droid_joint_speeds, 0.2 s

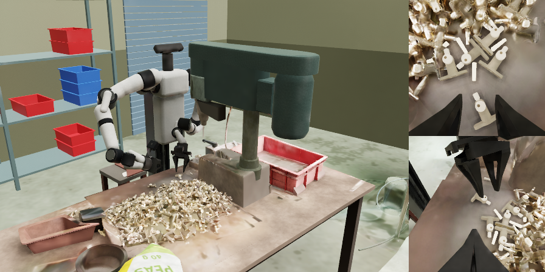R joints -25 78 -54 -80 44 -51 -83, 285 -291 110, -19 86 -46, 98 22 0, 0. L joints 17 3 -60 -123 -11 81 6, 285 -168 51, 36 -43 -83, -76 -65 1, 34. Camera 1577 -1185 832, -69 63 -34, 67 74 0

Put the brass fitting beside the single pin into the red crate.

[0.00, 0.00, 0.00, 0.00, 0.00, 0.00, 0.00, 1.00, -0.09, 0.00, 0.04, 0.18, 0.05, 0.03, -0.08, 0.63]
